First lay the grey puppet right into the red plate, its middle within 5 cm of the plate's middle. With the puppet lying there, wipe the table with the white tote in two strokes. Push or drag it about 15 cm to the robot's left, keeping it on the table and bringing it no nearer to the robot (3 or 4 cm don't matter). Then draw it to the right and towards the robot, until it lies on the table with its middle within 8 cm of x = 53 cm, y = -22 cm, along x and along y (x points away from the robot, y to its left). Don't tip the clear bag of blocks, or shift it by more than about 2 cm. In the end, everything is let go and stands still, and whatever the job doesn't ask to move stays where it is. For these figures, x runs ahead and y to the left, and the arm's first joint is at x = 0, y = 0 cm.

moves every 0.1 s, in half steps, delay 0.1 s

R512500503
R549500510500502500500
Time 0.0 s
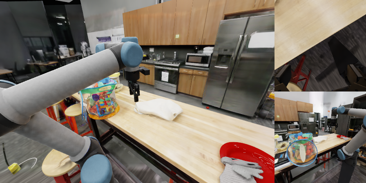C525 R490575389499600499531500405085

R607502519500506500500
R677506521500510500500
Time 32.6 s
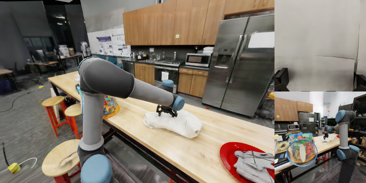C525 R547642421500600500587500451085

R527502466
R527502464
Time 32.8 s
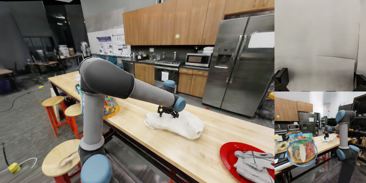C525 R549642419500600500587500451085

R527502464
R528502460
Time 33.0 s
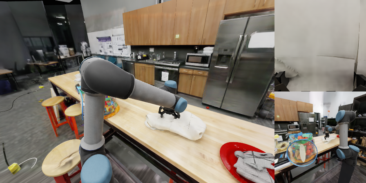C525 R550642417500600500587500451085

R531502459
R531500459
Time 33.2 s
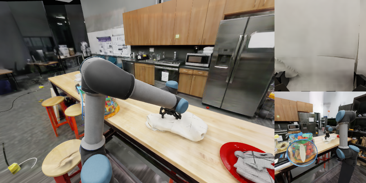C525 R551642415500600500587500451085

R524500467
R521496473
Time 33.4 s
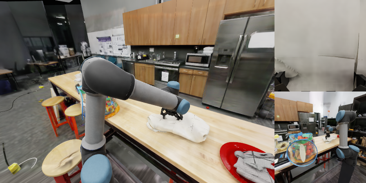C525 R554642413500600500587500451085

R514492479
R511480484
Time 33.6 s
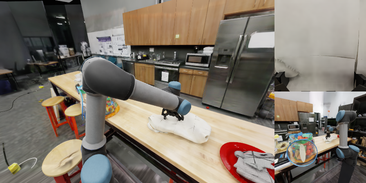C525 R554642412500600500587500451085

R507470490
R506460493
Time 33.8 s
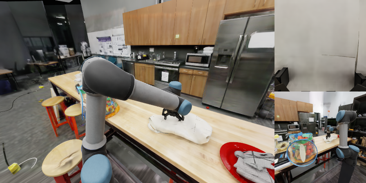C525 R555641411500600500587500451085

R506454495
R505450497
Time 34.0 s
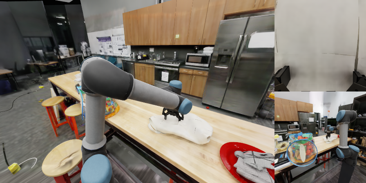C525 R555639410500600500587500451085

R505448497
R505448497
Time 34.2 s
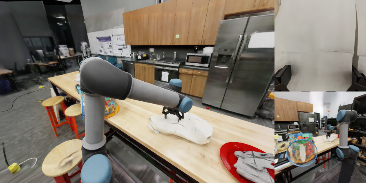C525 R555636410500600500587500451085

R505446497
R505456497
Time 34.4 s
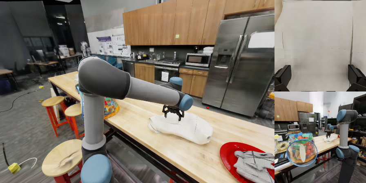C525 R555633410500600500587500451085

R504464499
R504472499
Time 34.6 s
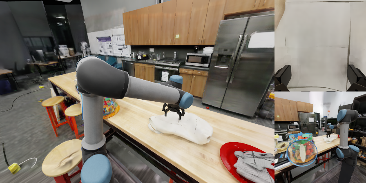C525 R555631410500600500587500451085

R504482499
R504486499
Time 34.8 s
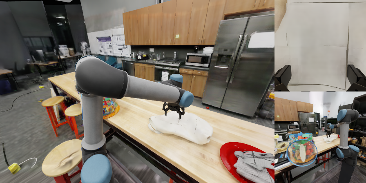C525 R555629410500600500587500451085

R504492499
R504494499
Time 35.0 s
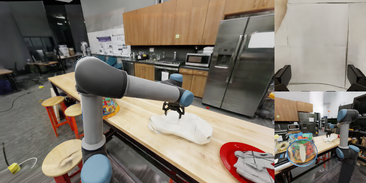C525 R555629410500600500587500451085

R504494499
R504496499
R504496499
R504496499
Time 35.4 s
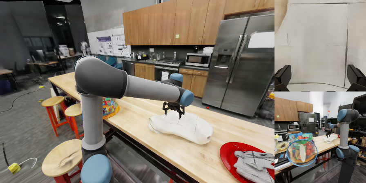C525 R555628410500600500587500451085

R502498499
hold
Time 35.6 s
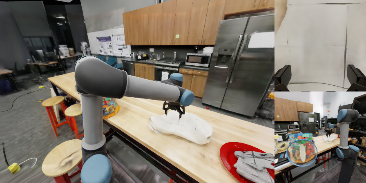C525 R555628410500600500587500451085

hold
hold
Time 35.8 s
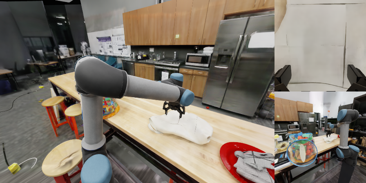C525 R555628410500600500587500451085

hold
R502480501
R502428499
R500354494
R490282485
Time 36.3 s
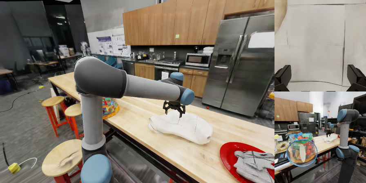C525 R556623410500600500587500451085

R472232473
R472280475
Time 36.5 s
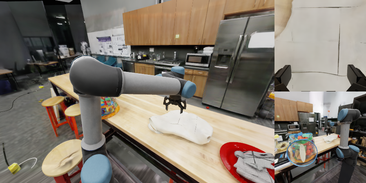C525 R556613409500600500587500451085

R459288469
R460334472
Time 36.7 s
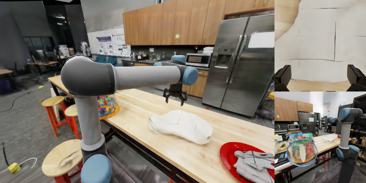C525 R554598408500600500587500451085

R469382478
R479426486
